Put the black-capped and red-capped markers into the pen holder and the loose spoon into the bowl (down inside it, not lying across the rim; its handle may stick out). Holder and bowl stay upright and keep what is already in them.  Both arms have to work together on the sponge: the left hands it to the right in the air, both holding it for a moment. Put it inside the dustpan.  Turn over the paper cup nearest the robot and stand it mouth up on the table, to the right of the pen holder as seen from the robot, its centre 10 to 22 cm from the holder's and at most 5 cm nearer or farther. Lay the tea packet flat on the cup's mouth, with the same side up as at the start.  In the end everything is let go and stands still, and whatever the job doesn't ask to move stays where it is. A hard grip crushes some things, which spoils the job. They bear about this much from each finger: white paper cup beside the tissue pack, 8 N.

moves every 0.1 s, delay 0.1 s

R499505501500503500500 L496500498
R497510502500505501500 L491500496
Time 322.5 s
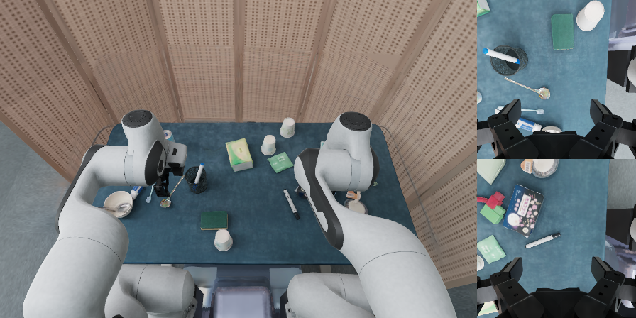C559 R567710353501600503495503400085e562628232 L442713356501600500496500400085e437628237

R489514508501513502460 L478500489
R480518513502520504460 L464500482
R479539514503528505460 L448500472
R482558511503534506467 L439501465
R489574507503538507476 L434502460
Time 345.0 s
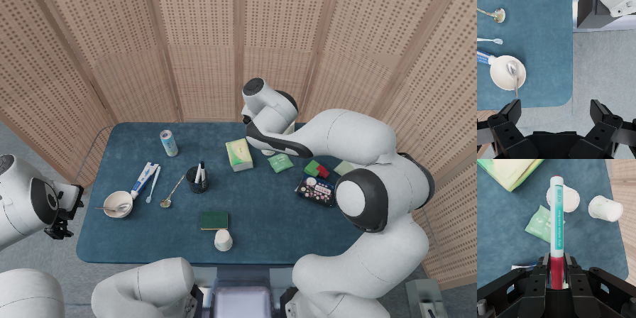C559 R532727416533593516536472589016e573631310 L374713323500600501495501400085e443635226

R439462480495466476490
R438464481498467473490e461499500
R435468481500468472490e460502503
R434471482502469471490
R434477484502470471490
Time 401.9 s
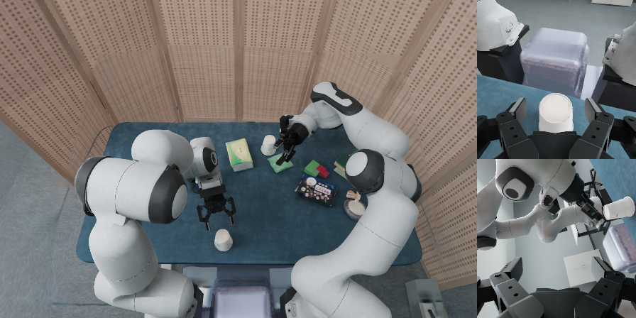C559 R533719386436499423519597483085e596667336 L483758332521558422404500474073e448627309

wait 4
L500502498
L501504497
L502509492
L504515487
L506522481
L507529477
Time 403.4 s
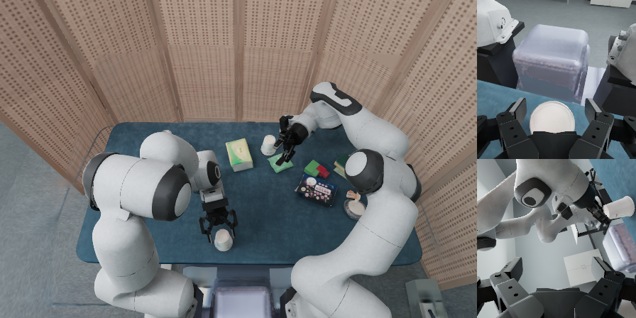C559 R533719386436499423520597483085e596667336 L485768321520557421403498474073e450629312

L507518489
L505513494503499499500
L505510497503498499500
L504509498503498500500
L504508498
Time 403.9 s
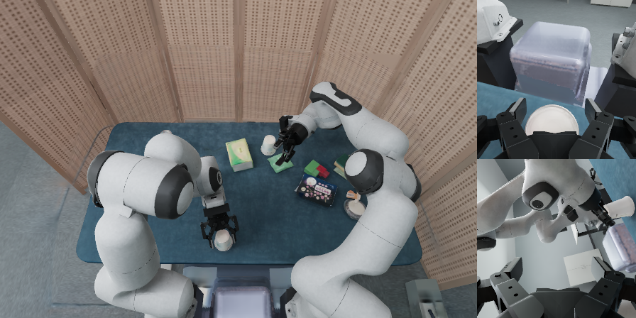C559 R533719385436499423520596483085e596667336 L486770319520558421403499474073e451630313

L504507498
L504507498
L503506497
L502504498
L500502499
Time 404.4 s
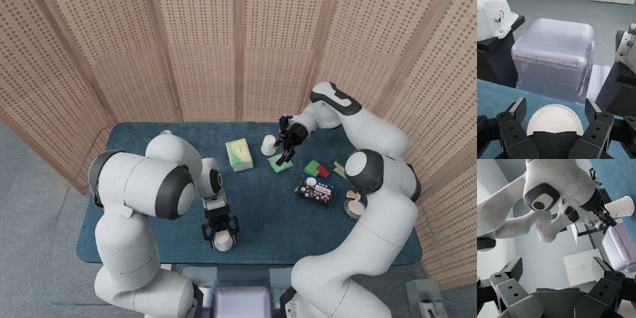C559 R533719385436499423520596483085e596667336 L487772318521559422404499473073e451630313

hold
hold
hold
hold
hold
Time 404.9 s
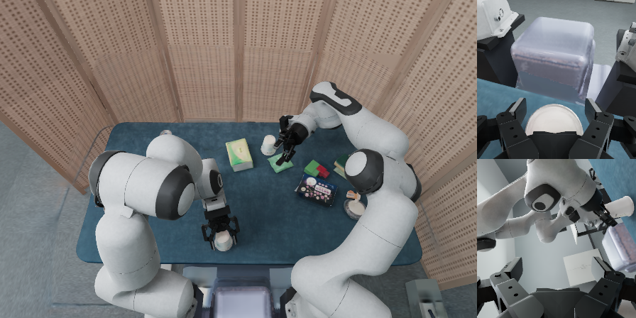C559 R533719385436500423520596483085e596667336 L487772319521559422404499473073e451630313

hold
hold
L501499500499501500474
L500499500499500500474
L500499501499500500477
L500499501499500500487
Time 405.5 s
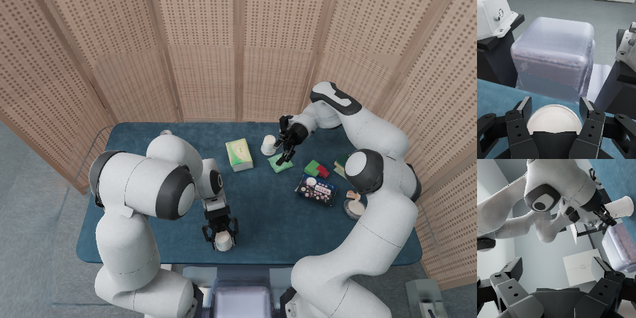C559 R533719385436500423520597483085e596667336 L487772318521559422404499473050e451630313

hold
hold
hold
hold
hold
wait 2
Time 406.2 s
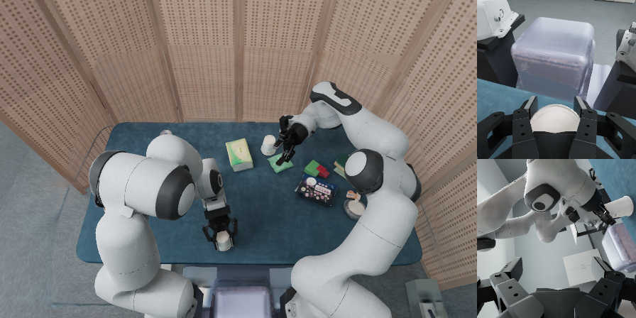C559 R533719385436500423520597483085e596667336 L487772319521559422404499473046e451630313

hold
hold
hold
hold
hold
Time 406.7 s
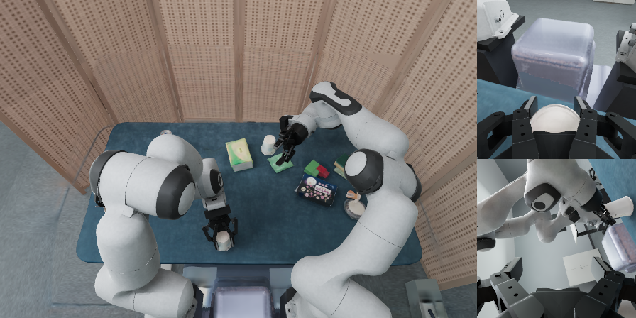C559 R533719385436500423520597483085e596667336 L487772319521559422404499473046e451630313

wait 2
L499496500
L499493500
L500482501502501500500
L500471502503502500500
L504462511514509501500
L507457520525515502500
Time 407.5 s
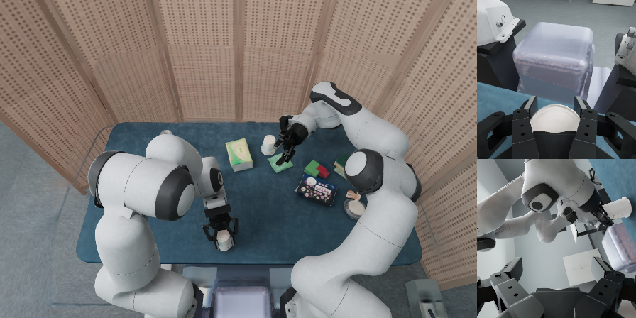C559 R533719385436500423520597483085e596667336 L487768320520559422403501475046e451628308

L513456527534520503500
L517457530539523504500
L518462531541524504500
L517467531542524504500
L515471532541524503500
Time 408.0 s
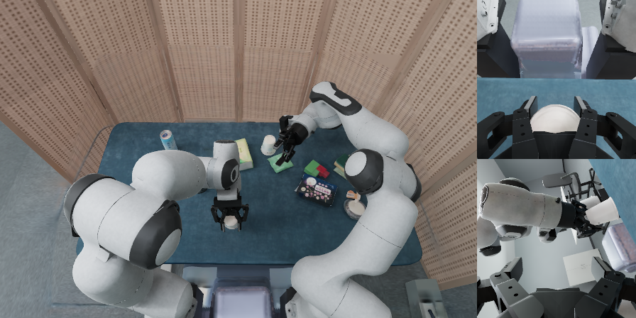C559 R533719385436499423520597483085e596667336 L495753333500586449400503505046e449621288

L514474533541523502500
L514475534541523502500
L515475534541523502500
L515475534540524502500
L516474534540524501500
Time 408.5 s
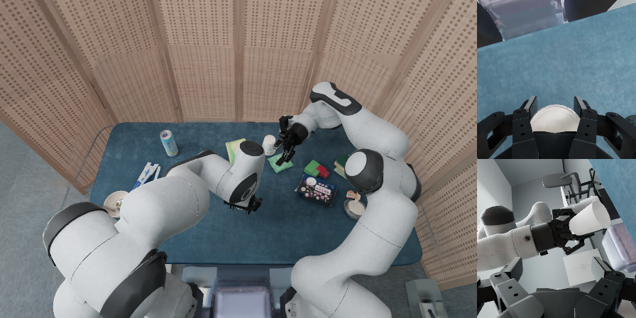C559 R533719385436499423520597483085e596667336 L502744348489599497407491535046e446620271

L517474535539524501500
L517474535539524501500
L516474536539524501500
L515474536538524501500
L513477531535522501500
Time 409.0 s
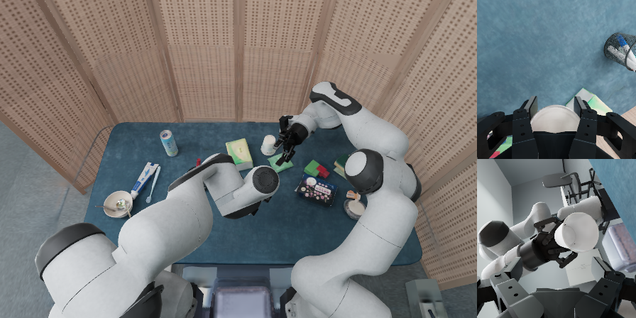C559 R533719385436499423520597483085e596667336 L512734364495589546422467553046e448621262

L510479526531520501500
L506484516523515500500e535514469
L501489509517511501500e532514471
L498494502510506500500
L498497498506503500500
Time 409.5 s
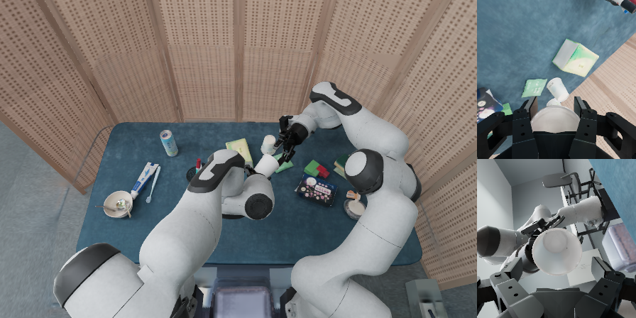C559 R533719385436499423520597483085e596667336 L516728373505572569432451555046e457623256

L498499495504502500500
L499500494
L499501494
L498501494
L497502495
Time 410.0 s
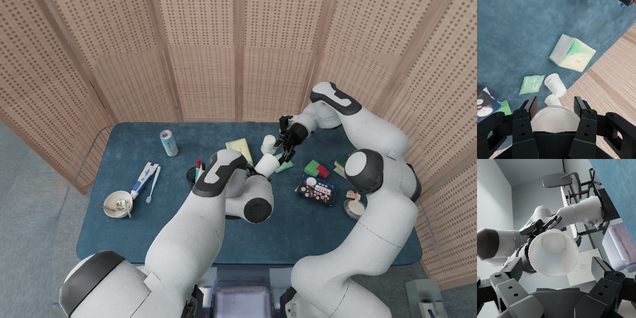C559 R533719385436499423520597483085e596667336 L516727373506570571433450555046e459624253

L496501496
L497501497
hold
hold
hold
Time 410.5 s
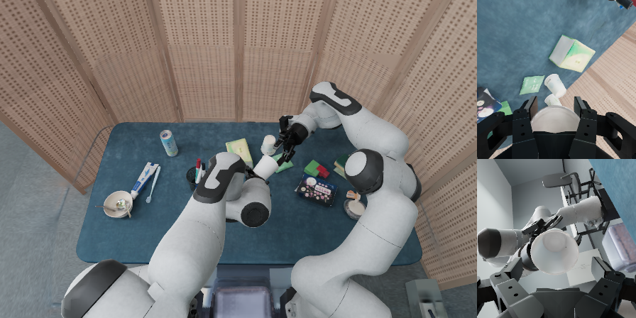C559 R533719385436500423520597483085e596667336 L515727372506569572433449555046e460625251

hold
hold
hold
hold
hold
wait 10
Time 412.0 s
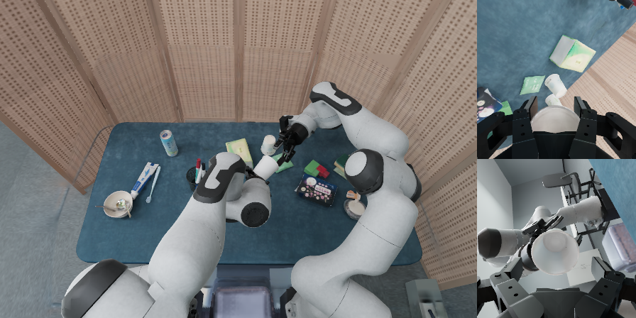C559 R533719385436499423520597483085e596667336 L516728372506570571433450555046e460625251

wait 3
R498499498
R496499496
R491498490
R486498484
R481498480
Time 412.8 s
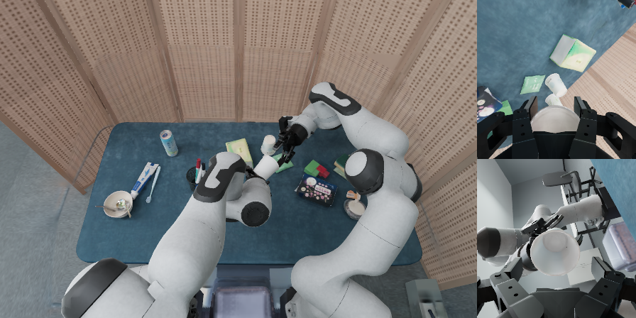C559 R532719382438499422520597483085e595664335 L516728372507570571433450555046e460625251

R477498477501502500500
R476497477
R477496478
R481495484
R485496489500503500500
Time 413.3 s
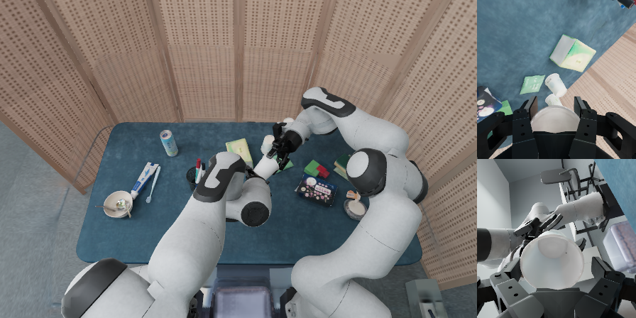C559 R526720374438500421521597484085e594659332 L516727372507570571433450555046e460625251

R489496496500503500500
R491496500500503501500
R492496503500504501500
R493496505500504501500
R493496505500503501500
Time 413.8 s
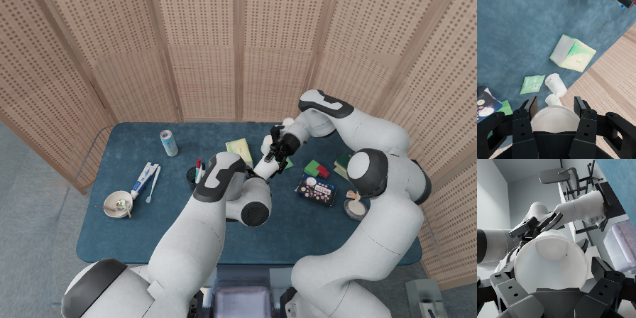C559 R525720372438501422521596484085e593656330 L516727372507570571433450555046e460625251

R493495505500503501500
R494496504
R495497503
R498499502
hold
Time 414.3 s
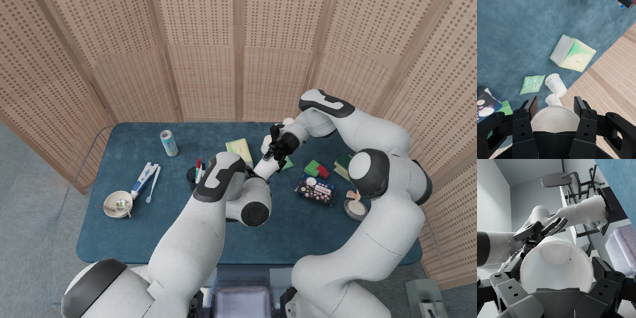C559 R523719373436500423520597484085e594656330 L516727372507570571433450555046e460625251

hold
R500500500499500500482
R500500500500500500482
R500500500500500500485
R500500500500500500494
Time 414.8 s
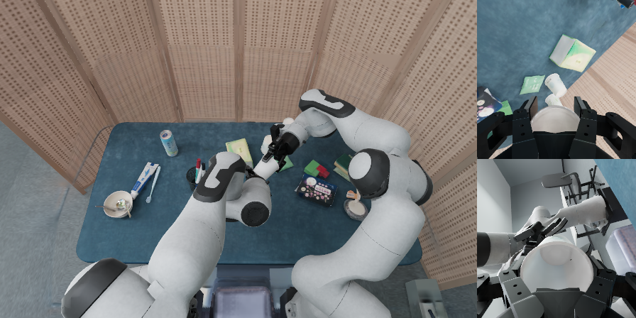C559 R523719373436500423520597484067e594656330 L516727372506570571433450555046e460625251

hold
hold
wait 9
L500500500500500500526
L500500500500500500526
L500500500500500500523
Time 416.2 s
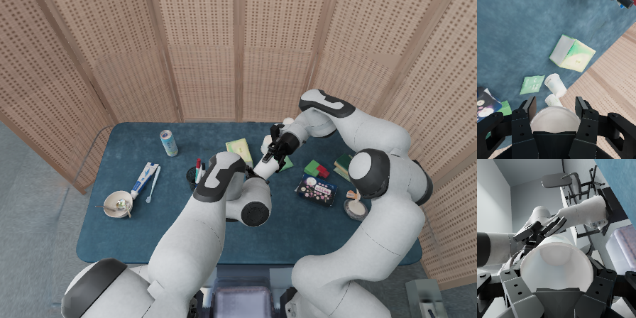C559 R523719373436500423520597484067e594656330 L515727372506570571433450555059e460625251

L500500500500500500514
hold
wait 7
L499498496
L497496493
L493491482
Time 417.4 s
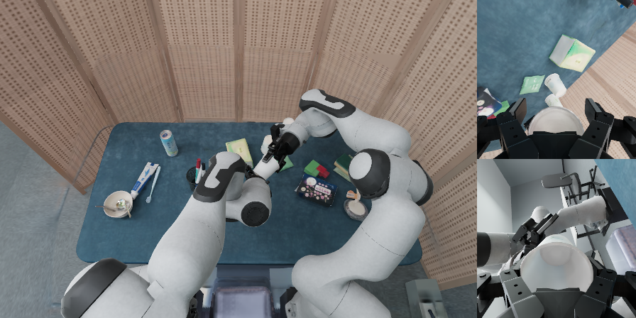C559 R523719373436500423520597484067e594656330 L515727372506570572434450555073e458625250

L489488472
L483479464499494497500
L479471459500489496500
L479462467500478491500
L480456476500468488500
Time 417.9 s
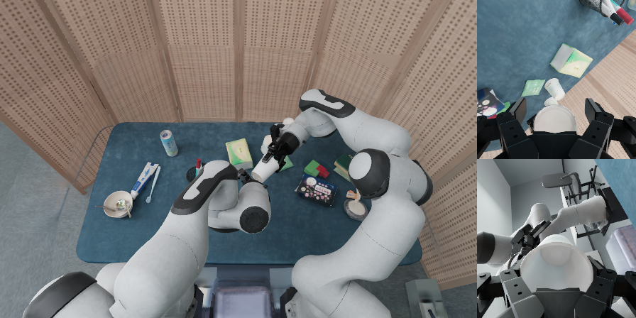C559 R523719373436500423520597484067e594656330 L511721362501572569427453550073e446626243

L481452485500462485500
L483452491500458484500
R502502504 L485452493499456483500
R503504507 L486454494499455482500e504503495
R504511517503501496500 L486457494499455482500e509501499
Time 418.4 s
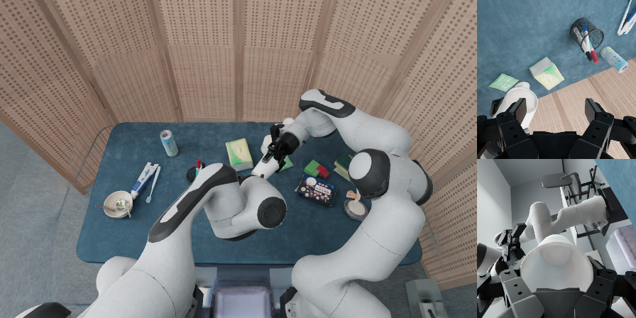C559 R523719373436500423520597484067e594656330 L503705358479575562405468507073e438629234

R505519526505502493500 L484459495499455482500
R497531530513504483500 L479461497498454482500
R487539531519506475500 L476463498497454482500
R477542526524507469500 L472469498496455480500
R472540519527507465500 L469474498495456478500
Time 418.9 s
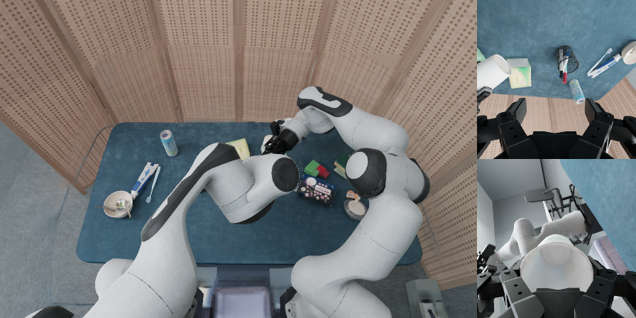C559 R518732385432529432541591498067e588652329 L492690355465585540414489450073e441629234

R471537510528507463500 L465483499494457477500
R472536504528507461500 L463491498493457476500
R475537499528508461500 L462500498493457476500
R478539498528508461500 L463507498494457476500
R480540498529509461500 L465513498494458476500
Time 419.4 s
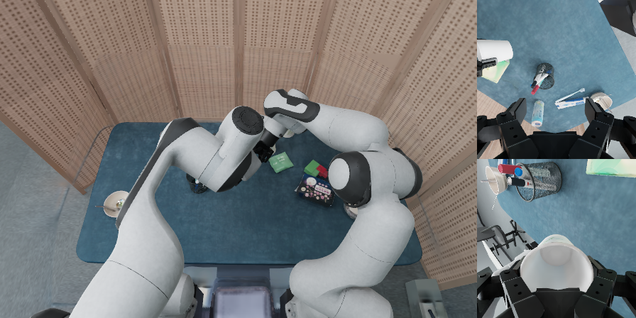C559 R505744391448572454575564517067e574641322 L479689355475596516445500416073e443629236

R481540498529509462500 L466518498494458476500
R483541500529510463500 L461527498494460478500
R483541501528510464500 L457534498494462480500
R488541502524509469500 L450542499497473486500
R492540503520508475500 L446548501500483492500
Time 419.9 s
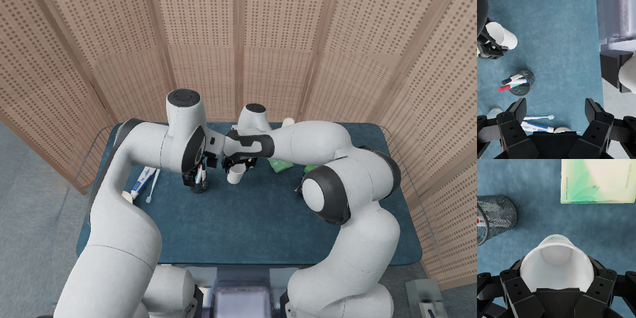C559 R494760392487598489596515521067e558634316 L463698355497600498488498401073e444628237

R499536504513505485500 L447547503503491496500
R504533506507503492500 L448543503504496498500
R507530507503502497500 L456529503504498500500
R507528508 L465517504504499501500
R505523506 L478507505505499501500
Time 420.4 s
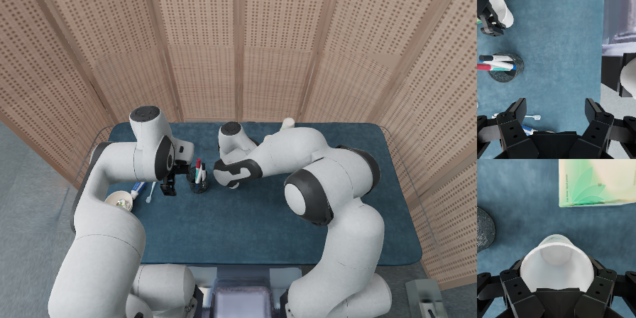C559 R494770392499600499598501519067e551636317 L445712354502600496495496400073e444627238

R502518504 L487502506505499502500
R500512503 L492500506504500502500
R499508503 L494500505504500502500
R499506504 L494500505504499502500
R500505504 L494500505504499502500
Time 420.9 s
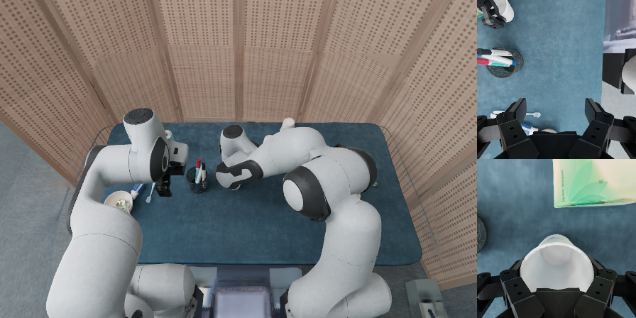C559 R494774392499600499598501518067e551638320 L444713355502600497495498400073e445627238

R500505504 L495500503503499502500
R500504503 L496500501
R499503503 L498500500
R499501503
R499500502
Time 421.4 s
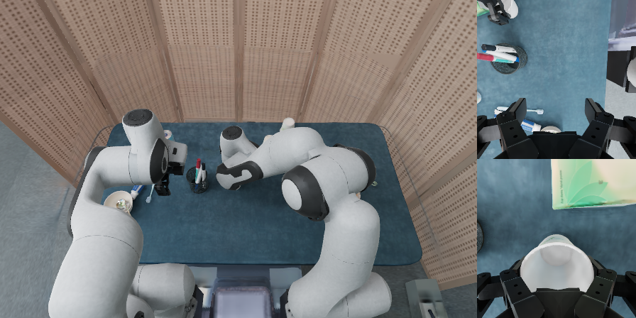C559 R494775393500600500598500518067e550639320 L442713356501600500496500400073e445628237

hold
hold
hold
hold
R501499499500500500518
R501499499500500500518
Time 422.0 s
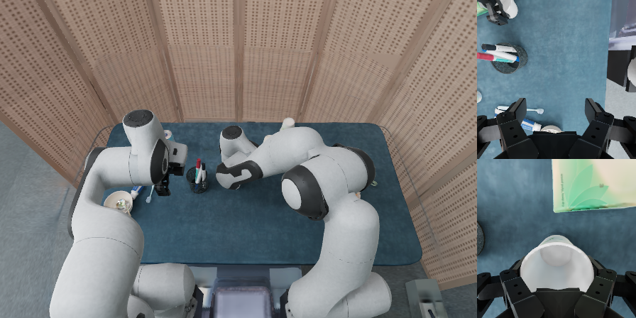C559 R494775393500600500598500518070e550639321 L442713356500600500496500400073e446628237

R501499499500500500515
R501499499500500500507
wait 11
R501496499
R501492499
R501481499
R501470499
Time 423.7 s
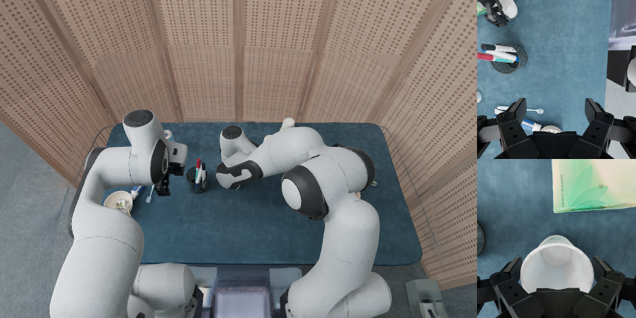C559 R494773394500600501598500518085e551638319 L442713356500600500496500400073e446628237

R506459500
R512451500
R532459509498500499475
R549470518497499500475
R562487525497497500478
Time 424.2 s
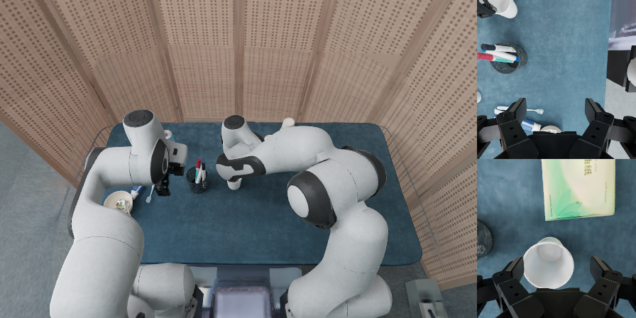C559 R500760398501600503599499517073e554634315 L442713356500600500496500400073e446628237

R568499528496494501487
R568508529496491501500
R564512529496489501500
R559518531496487501500
R556522534497486502500
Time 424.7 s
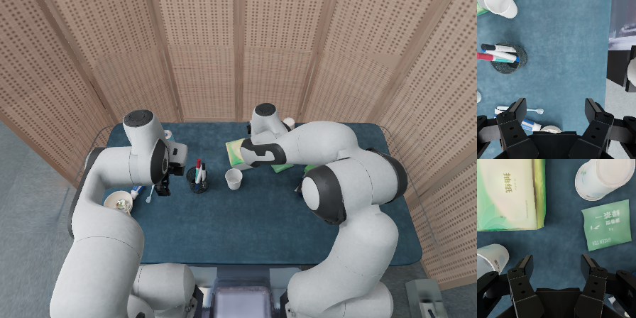C559 R529761409502600503597497525060e562634316 L442713356500600500496500400073e446628237

R554529537497485502500
R554534540498485502500
R539538533498488501500
R523540527499491501500
R506534519500494502500
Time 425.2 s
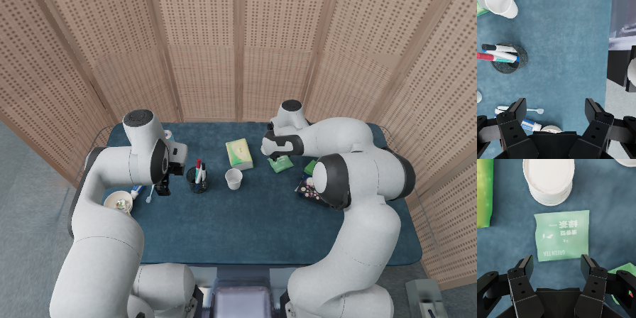C559 R549770418502600500592499538060e569640323 L442713356500600500496500400073e446628237

R496526514500496502500
R494516511500497501500
R496508510
R496504510
R497503509
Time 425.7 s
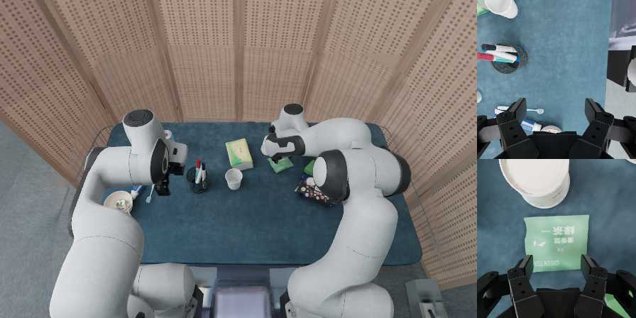C559 R549776419501600500592500540060e571644327 L442713356500600500496500400073e446628237

R497504508
R497505507
R498505506
R499505505
R500503503
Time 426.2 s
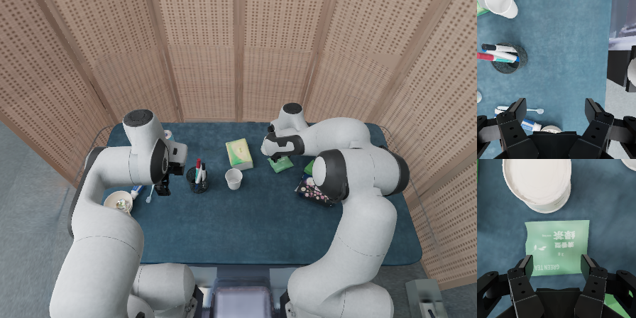C559 R548776421500600500591500541060e571645328 L442713356500600500496500400073e446628237

R501501501
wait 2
R500498499
R500498499
R500498498
R500499498
R501499498
R501499498
R501499498
R501499498
R500499498
R500499498
R500499498
R500499498
R500499498
R500502498
R500505499
R500505499
R500508499
R499510499500499500500
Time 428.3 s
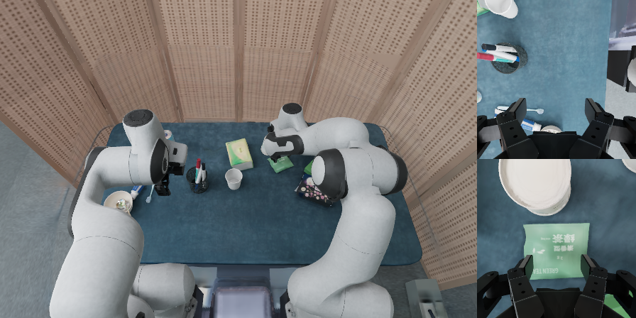C559 R549778421501600500591500542060e571646329 L442713356500600500496500400073e446628237

R499511500
R498513501
R498515502
R498514503
R497515504
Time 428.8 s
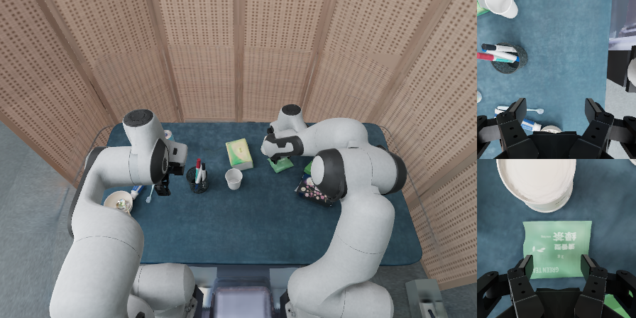C559 R549779420501600499590499543060e570646329 L442713356500600500496500400073e446628237

R497516505
R496514506
R496515507
R496516508502500502500
R496515508
